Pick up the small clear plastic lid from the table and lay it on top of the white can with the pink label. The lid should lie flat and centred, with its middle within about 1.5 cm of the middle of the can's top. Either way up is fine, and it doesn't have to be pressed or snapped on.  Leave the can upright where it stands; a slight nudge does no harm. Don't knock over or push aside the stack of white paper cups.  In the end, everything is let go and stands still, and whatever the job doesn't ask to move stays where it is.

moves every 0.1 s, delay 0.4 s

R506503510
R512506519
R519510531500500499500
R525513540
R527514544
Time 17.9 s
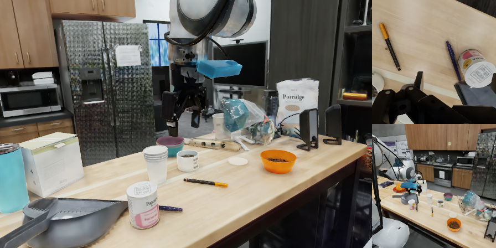C514 R497545394492600504442499418088e595436332

R528515545500498499500
R528515544
R527515545501498498500
R520511536
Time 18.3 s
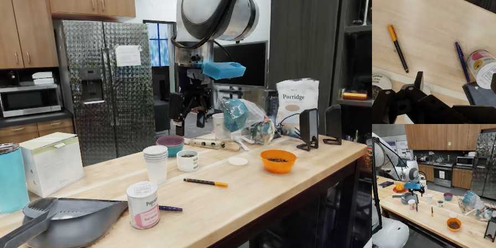C514 R502547403493600503441498419088e595436335

R519510536
R519510538501498498500
R523511542
R519510536
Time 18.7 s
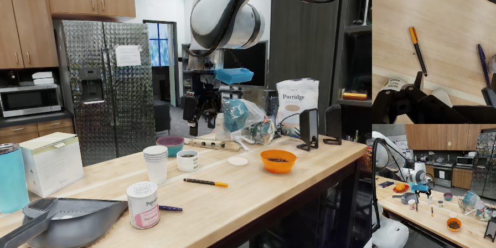C514 R509551413493600502441498419088e593436338

R520511538
R521512539501498498500
R524513543501498498500
R520510537
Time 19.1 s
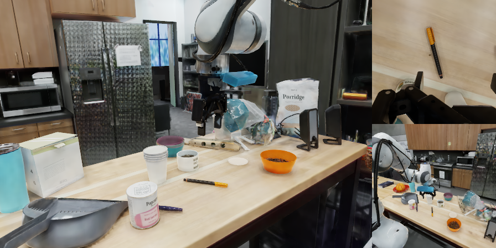C514 R516554424495600501441498419088e590436343

R521512538
R521513539501498498500
R524514542500498498500
R520512536
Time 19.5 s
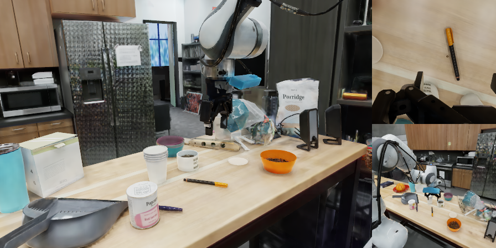C514 R522557434496600501441498419088e588437348

R520514537
R520516538500498498500
R522518541
R518515534
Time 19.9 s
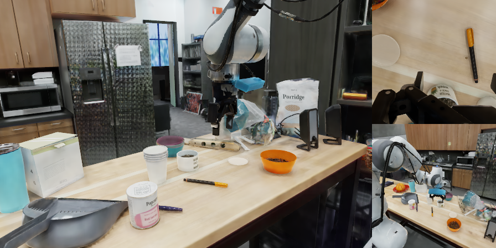C514 R528561443497600500441498419088e585439354

R518519535
R518521535
R519524538500498499500
R515520532
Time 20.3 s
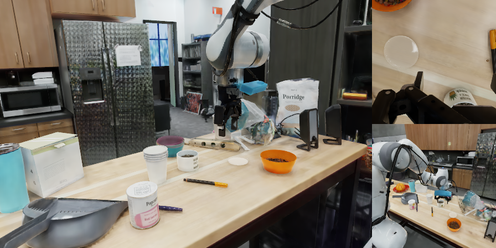C514 R534565453499600500441499419088e582441361

R513523530
R510525527
R510525524
R509523522
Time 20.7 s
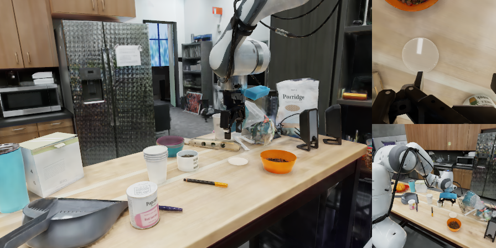C514 R540571461501600500442500419088e580444368

R507519518
R505516514
R502513511
R501511508
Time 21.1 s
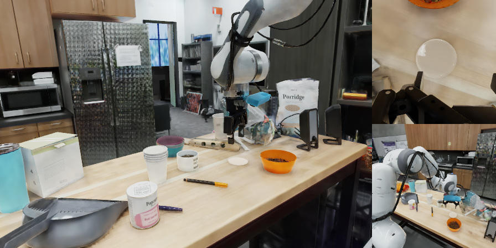C514 R544578468501600499442500418088e577448375

R501510507
R501510506
R501510506
R502509505
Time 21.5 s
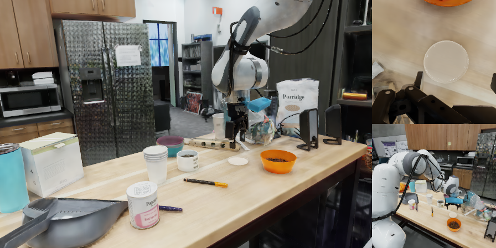C514 R545583470502600499442500418088e576451378

R501506505
R501504504
R500501504
R500500503
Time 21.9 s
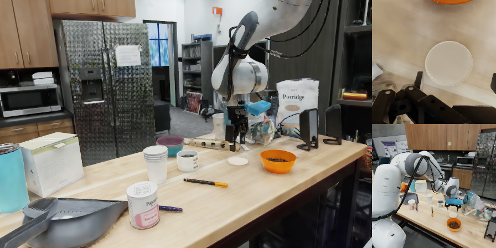C514 R545586471502600499442500418088e575452380

R500500503
R500500503
R500500502
hold
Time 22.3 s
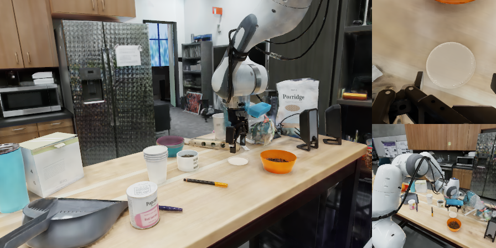C514 R546587471502600499442500418088e575453381

hold
hold
hold
hold
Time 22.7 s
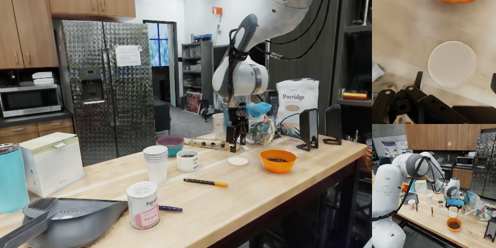C514 R546587472500600500443500418088e575453381

hold
hold
hold
R501506500
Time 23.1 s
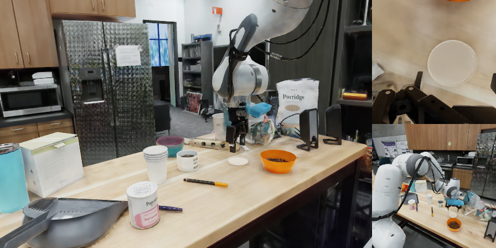C514 R545587472500600500443500418088e575453381

R501511500
R500518499
R500521499
R500521499
R500518499
R500514500
R500511500
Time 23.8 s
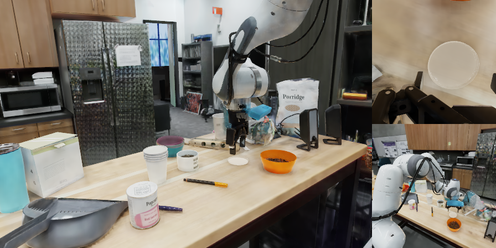C514 R546590472500600500443500418088e575454382

R500509500
R500509501
R500509501
R500507501
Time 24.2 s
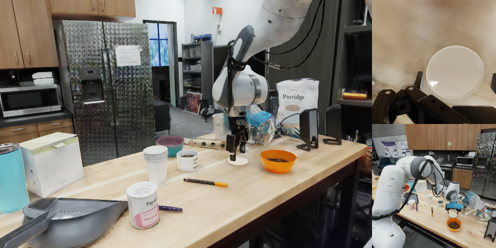C514 R546595472500600500442500418088e573456385

R499504501
R499501501
hold
R499499501
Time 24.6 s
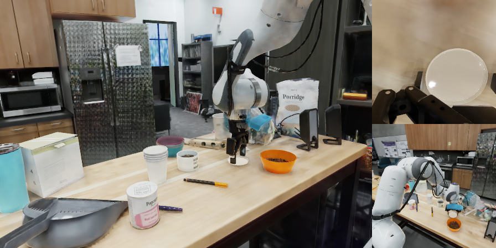C514 R546598471500600500442500418088e573458386

hold
hold
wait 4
R500500500500500500460
R500500500500500500460
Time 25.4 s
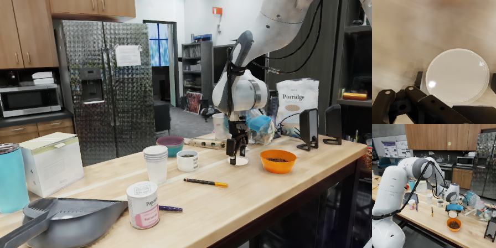C514 R546599472500600500443500418088e573458387

R500500500500500500460
R500501500500500500460
R500501499500500500460
R500500500500500500460
hold
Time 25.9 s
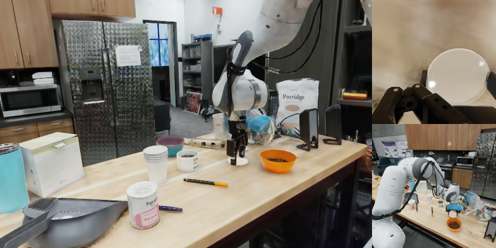C514 R546599472500600500443500418078e573458387

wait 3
R500491500
R500482500
R499463498
R498445495
R493429486
R489420478
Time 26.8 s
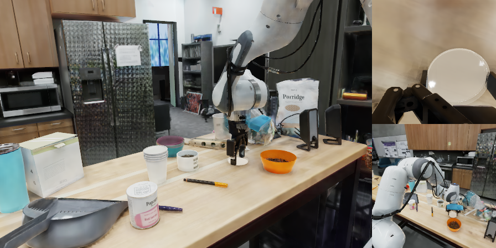C514 R545598472500600500443500418078e573457386

R479425464
R473434453499502497490
R471455447500502496490
R473471446500502496490
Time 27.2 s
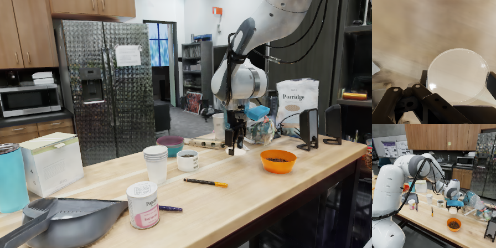C514 R542584473497600500444499417078e575452380

R477482449500503496490
R488490461500503496490
R489493464500503496490
R487494464501503496490
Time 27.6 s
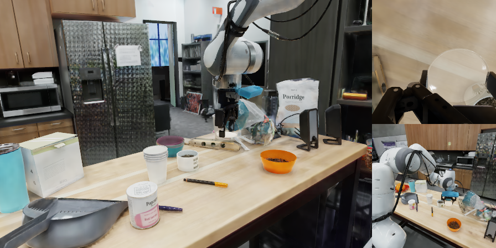C514 R531567462497600500444498417078e578445369

R482495460501503496490
R487494466501502496490
R485494465502502497490
R484494465502503497490
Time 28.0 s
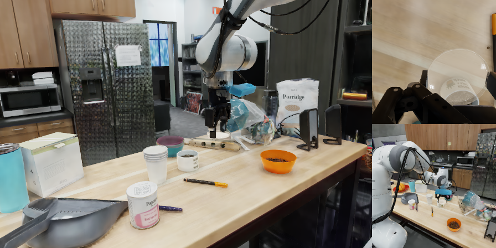C514 R524566453497600499444497417078e578443364

R481495462502503497490
R487495469502503497490
R485495469503502497490
R484495468503503497490
